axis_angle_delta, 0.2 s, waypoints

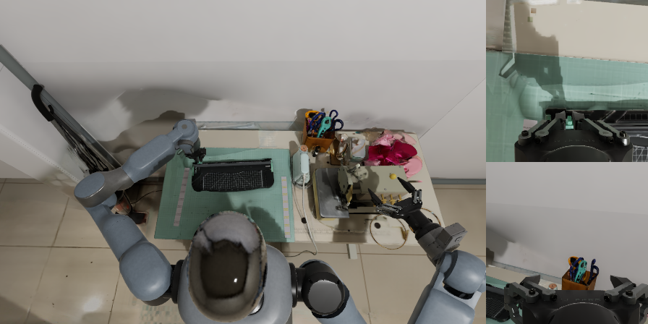R 300 -450 367, 89 36 -28, 37 -93 2, 103. L 533 207 43, 11 1 -99, 5 -100 0, 12. Camera -27 -36 1157, 45 3 -89, 3 -100 -2

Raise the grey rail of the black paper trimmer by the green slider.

left position: 0.1 0.3 0.2; rotation: 0.91 -0.33 0.25 0.4; gripper: 3.9
